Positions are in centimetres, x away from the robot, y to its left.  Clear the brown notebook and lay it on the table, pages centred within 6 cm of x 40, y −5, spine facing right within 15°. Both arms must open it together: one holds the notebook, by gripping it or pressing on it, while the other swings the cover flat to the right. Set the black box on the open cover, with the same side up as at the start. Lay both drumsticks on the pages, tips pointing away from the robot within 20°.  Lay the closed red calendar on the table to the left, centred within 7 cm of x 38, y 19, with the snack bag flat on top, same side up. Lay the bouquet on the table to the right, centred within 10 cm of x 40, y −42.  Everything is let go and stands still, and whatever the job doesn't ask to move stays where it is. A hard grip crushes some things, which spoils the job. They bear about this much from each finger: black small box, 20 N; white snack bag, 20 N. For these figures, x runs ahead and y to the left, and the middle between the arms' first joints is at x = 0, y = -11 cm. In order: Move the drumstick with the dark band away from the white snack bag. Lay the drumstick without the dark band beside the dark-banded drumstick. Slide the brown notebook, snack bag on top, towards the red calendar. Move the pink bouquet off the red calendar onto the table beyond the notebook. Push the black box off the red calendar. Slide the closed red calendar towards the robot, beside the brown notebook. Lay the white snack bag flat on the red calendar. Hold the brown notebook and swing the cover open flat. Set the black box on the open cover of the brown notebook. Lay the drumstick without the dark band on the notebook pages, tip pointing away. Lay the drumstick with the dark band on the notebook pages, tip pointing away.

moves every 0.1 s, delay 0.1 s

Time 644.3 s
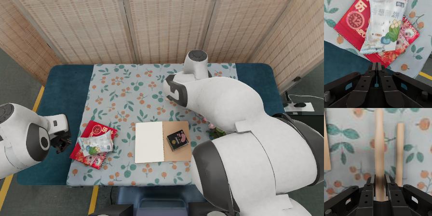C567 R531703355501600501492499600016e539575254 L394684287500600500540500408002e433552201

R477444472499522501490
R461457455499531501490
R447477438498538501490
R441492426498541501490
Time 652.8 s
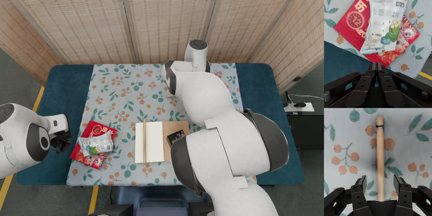C567 R533706366500600500511499401048e530587262 L394685287500600500540500408002e433552201

R497531502
R498531505
R498528507
R498524509
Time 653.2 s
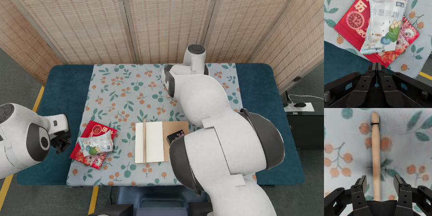C567 R532712364502600498511498401048e529589263 L394685287500600500540500408002e433552201

R498521510
R498516510502501503500
R497513511502501503500
R497510511502501503500
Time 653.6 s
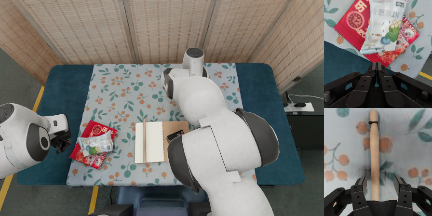C567 R533715364503600498512498401048e528590263 L394685287500600500540500408002e433552201

R497509511502501503500
R497509511502501503460
R497509511502501503460
R498509510502501502460
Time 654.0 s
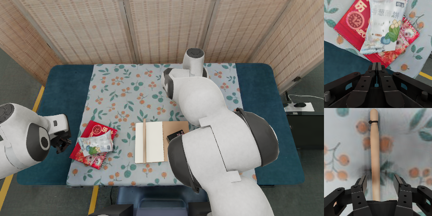C567 R532715364502600499511499401040e529591264 L394685287500600500540500408002e433552201

R499507509501500502468
R499505506500499501482
R499504503500499500485
R499504501500499500485
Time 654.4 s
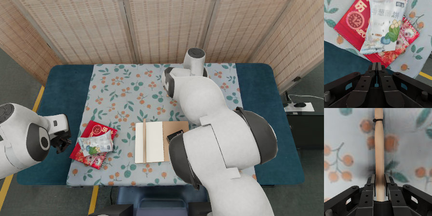C567 R532716366500600500509500400015e529592265 L394685287500600500540500408002e433552201

R499504500499499500485
R500504499
R500504499
R500504499
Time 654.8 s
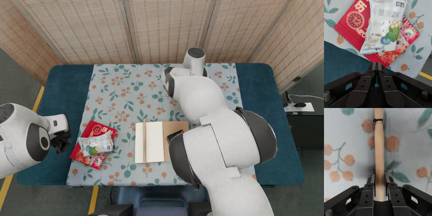C567 R532716367500600501510501400015e529592265 L394685287500600500540500408002e433552201

R500504498
R500492498
R500479498
R500469498
R500460498
R501463496
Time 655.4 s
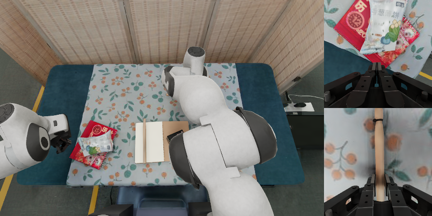C567 R531715368499600501510501401015e529592265 L394685287500600500540500408002e433552201

R502468493
R503476490
R503482489
R503485489
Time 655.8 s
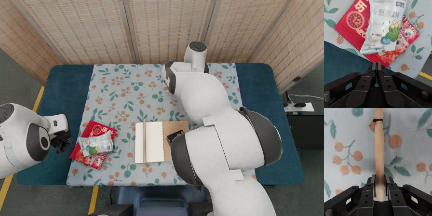C567 R531710369498600501510501401015e530590264 L394685287500600500540500408002e433552201

R503485489
R503486490
R502488491
R502492493
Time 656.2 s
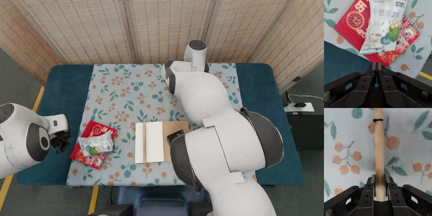C567 R532707368499600500511500401015e530589263 L394685287500600500540500408002e433552201

R501497495
R501501498
R501503500
R500504502
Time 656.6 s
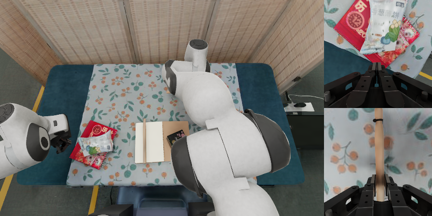C567 R532705366500600499510499401015e530586261 L394685287500600500540500408002e433552201

R499503504
R499502504
R499502504
R499502504
R500502504
R500502504
R499491503501496500490
R497480500501493500490
R489472487501484500490
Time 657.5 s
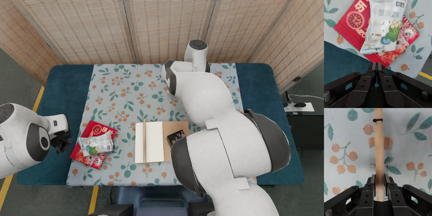C567 R532705366500600499511499401015e530586261 L394685287500600500540500408002e433552201

R480466472500475501490
R469470449499466502490
R460477431499461502490
R455486417499458502490
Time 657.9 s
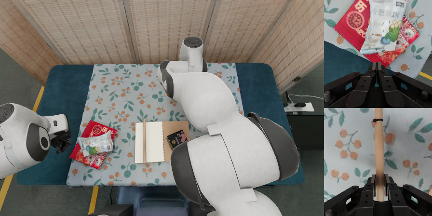C567 R527699362502600501534500406015e530581256 L394685287500600500540500408002e433552201

R452492410499456503490
R453494407499455503490
R455494408499455503490
R457493411499456502490
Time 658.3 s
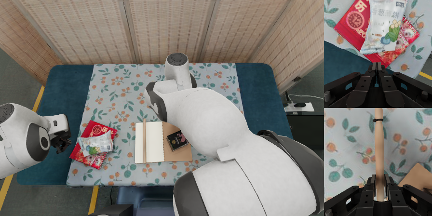C567 R509698337502600500574499433015e531569242 L394685287500600500540500408002e433552201

R458492412499457502490
R458492414499458502490
R458492415499458502490
R465504426500461502490
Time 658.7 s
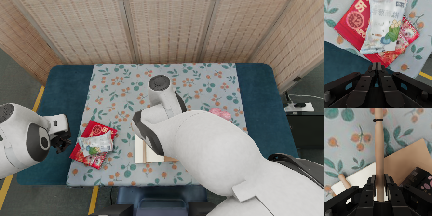C567 R496698316502600500594498465015e533563233 L394685287500600500540500408002e433552201

R472515436500464502490
R487529459500473502490
R498539477500481501490
R505536492499489501490
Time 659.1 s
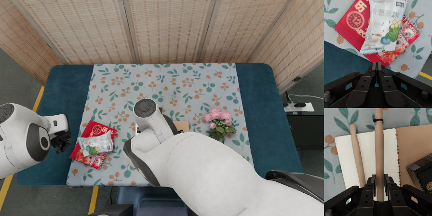C567 R486703298501600501600499499015e532561228 L394685287500600500540500408002e433552201

R505533499499494501490e489512521
R504526501499497501490e492511519
R502519501
R501513502
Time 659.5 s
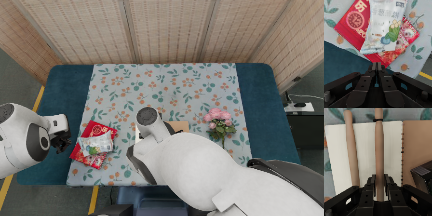C567 R487711297501600501600499503015e529564231 L394685287500600500540500408002e433552201

R500510502
R499506502
R499504502
R500503503499498501523
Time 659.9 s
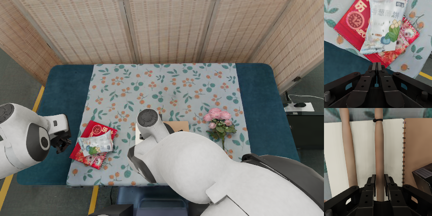C567 R488714297501600501600499503015e528565233 L394685287500600500540500408002e433552201

R500503503499498501523
R500503503499498501523
R500503502499499501515
R500502501
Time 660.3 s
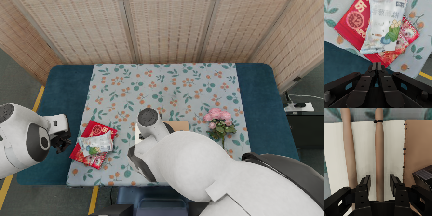C567 R488714297501600501600499505038e528565234 L394685287500600500540500408002e433552201

hold
hold
hold
hold
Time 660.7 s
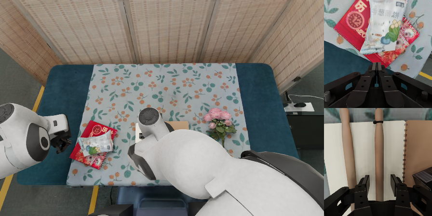C567 R488715298500600500600500505038e528566235 L394685287500600500540500408002e433552201

hold
hold
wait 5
R500486500 L500500500500500500540
R500472500 L500500500500500500540
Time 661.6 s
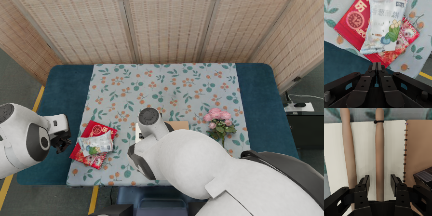C567 R488715298500600500600500505038e529565234 L394685287500600500540500408002e433552201

R502447499 L500500500500500500540
R505425497 L500500500500500500540
R529421496500500499540 L500500500500500500540
R553425495500500499540 L500500500500500500540
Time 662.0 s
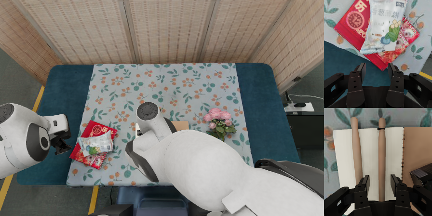C567 R487704299499600500600501505038e534562229 L394685287500600500540500408047e433552201

R579445493500501499540 L500500500500500500532
R596464490500500499535 L500500500500500500519
R603477488500500498523 L500500500500500500506
R603482487499499498510
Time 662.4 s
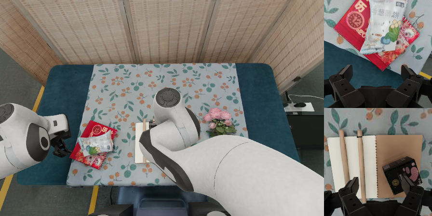C567 R505687302499600501600501504080e549555218 L394684287500600500540500408085e433552201

R598482487
R595480488
R593479489
R593479489
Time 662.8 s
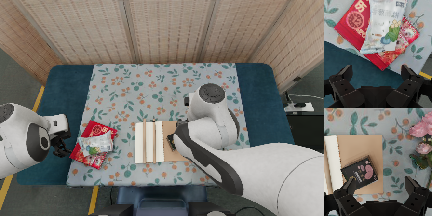C567 R535683302499600500600501504085e561553209 L394684287500600500540500408085e433552201

R590480489
R587481488
R570485488
R554487489
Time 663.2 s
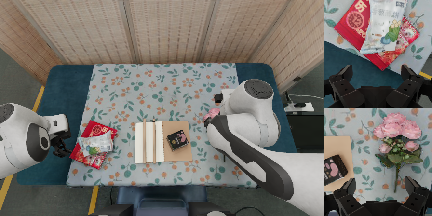C567 R565677302499600501600501504085e569553201 L394684287500600500540500408085e433552201

R530491491
R514494493
R505496493
R503497493
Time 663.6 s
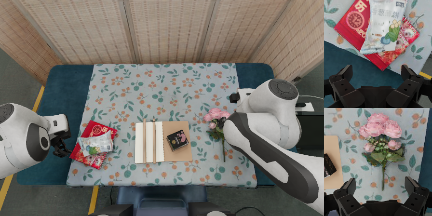C567 R572676302498600501600502504085e571553199 L394684287500600500540500408085e433552201

R503497493
R503497493
R502497494
R501497496
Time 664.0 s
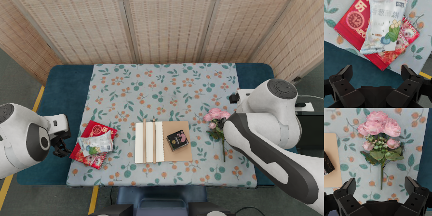C567 R573676301500600500600500506085e571553198 L394684287500600500540500408085e433552201

R500497497
R499499498
R499500499
R499502499
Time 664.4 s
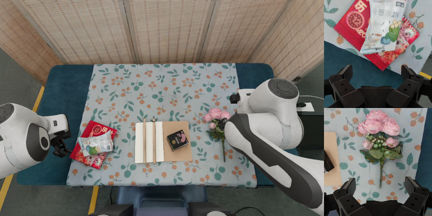C567 R573675301500600500600500506085e571553197 L394684287500600500540500408085e433552201

R499502499
R499503499
R499502499
hold
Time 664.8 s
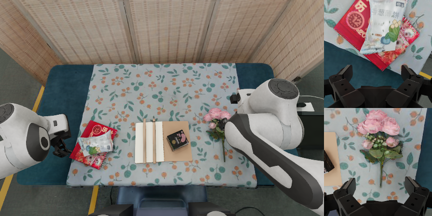C567 R573675300500600500600500505085e571553197 L394684287500600500540500408085e433552201

hold
hold
hold
hold
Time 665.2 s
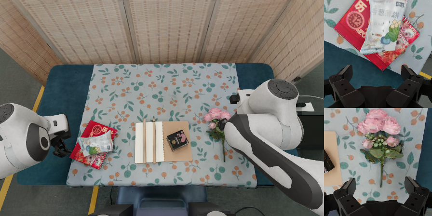C567 R573675300500600499600500505085e571553197 L394684287500600500540500408085e433552201

hold
hold
hold
hold
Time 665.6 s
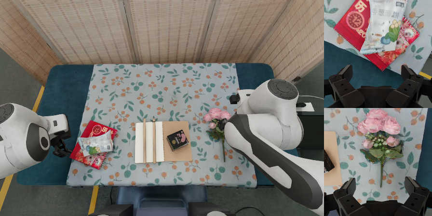C567 R573675300500600499600500505085e571553197 L394684287500600500540500408085e433552201

hold
hold
hold
hold
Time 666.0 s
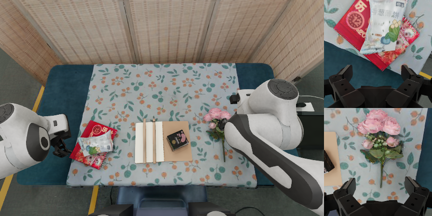C567 R573675300500600500600500505085e571553197 L394684287500600500540500408085e433552201

done
